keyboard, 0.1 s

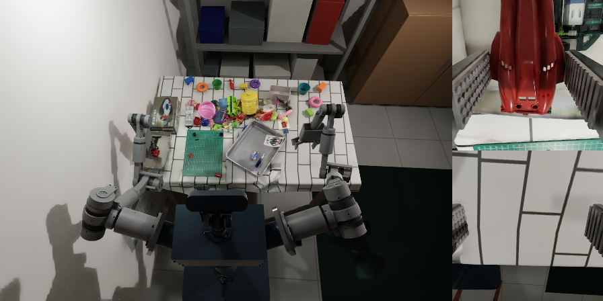R 379 1194 650, 0 100 -1, 100 0 2, 81. L -432 1242 656, 0 100 0, 9 0 100, 53. Camera 1321, -2 88 47, 100 2 0

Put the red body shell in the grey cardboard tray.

L> f4 s2 x11
